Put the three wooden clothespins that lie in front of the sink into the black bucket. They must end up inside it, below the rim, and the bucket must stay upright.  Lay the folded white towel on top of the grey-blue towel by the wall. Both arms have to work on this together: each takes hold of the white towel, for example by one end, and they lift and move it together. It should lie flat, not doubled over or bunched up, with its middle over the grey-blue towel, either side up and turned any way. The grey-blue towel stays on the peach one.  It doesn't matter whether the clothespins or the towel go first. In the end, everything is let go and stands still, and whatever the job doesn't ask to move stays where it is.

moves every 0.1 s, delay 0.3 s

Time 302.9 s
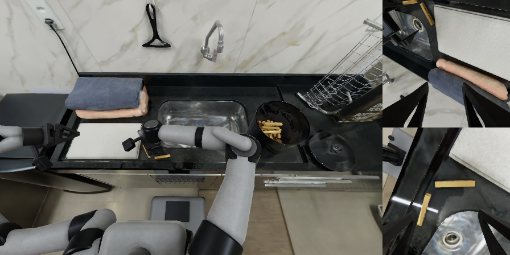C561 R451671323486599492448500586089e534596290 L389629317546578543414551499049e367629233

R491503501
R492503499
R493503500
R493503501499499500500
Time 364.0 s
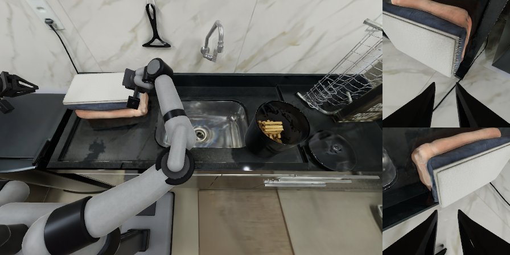C561 R436622375452577543414450493029e491589278 L332621368542576550415552494029e302594266

R502500501
hold
hold
hold
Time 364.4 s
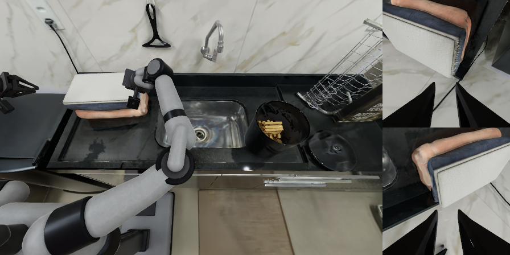C561 R436623375452577542414450493029e491589279 L332622368542576550415552493029e302594266

hold
hold
hold
hold
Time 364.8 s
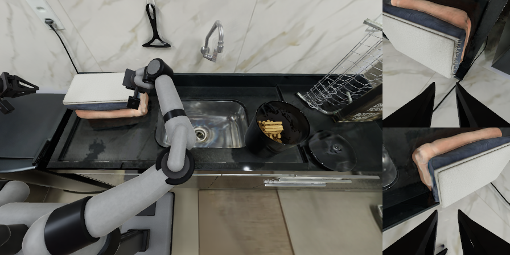C561 R436623375452577543414450493029e491589279 L332622368542576549415552493029e302594266

hold
hold
hold
hold
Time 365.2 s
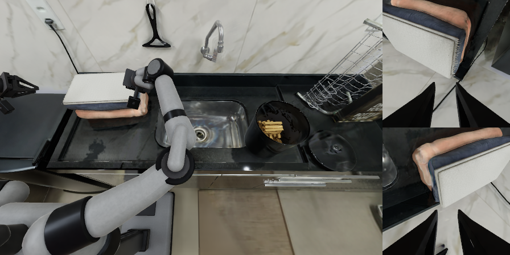C561 R436623375452577543414450494029e491589279 L332622368542576549415552493029e302594266

hold
hold
hold
hold
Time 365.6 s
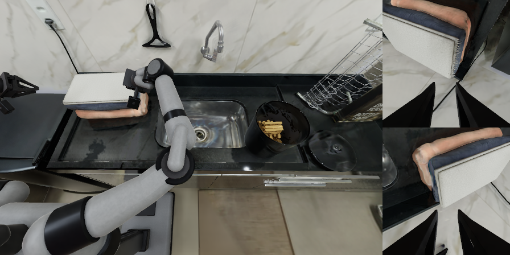C561 R436623375452577543414450494029e491589279 L332622368542576549415552493029e302594266

done
